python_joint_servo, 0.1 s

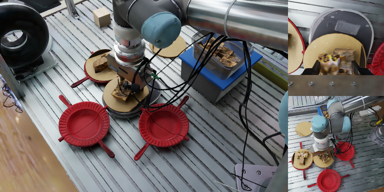R joints -3 -77 98 -110 -90 80, 562 86 69, 0 0 -100, -99 -14 0, 61. Camera 141 399 729, 44 -39 -81, -65 -76 2
arm.servo_j([-0.048, -1.350, 1.712, -1.926, -1.568, 1.394])
arm.gripper.move(0.061)

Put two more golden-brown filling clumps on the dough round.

arm.servo_j([-0.050, -1.350, 1.713, -1.926, -1.567, 1.391])
arm.gripper.move(0.064)
